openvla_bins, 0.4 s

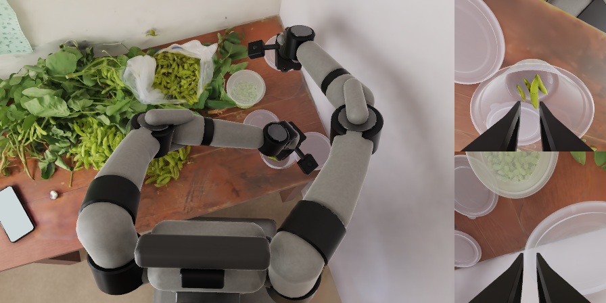R 164 -242 1148, 0 29 96, 3 -96 29, 14. L 157 -4 1173, -1 30 96, -76 61 -20, 20. Camera 1186, 1 -29 -96

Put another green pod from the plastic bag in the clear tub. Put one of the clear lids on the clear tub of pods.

128 128 128 128 128 128 0 128 124 113 128 128 128 59
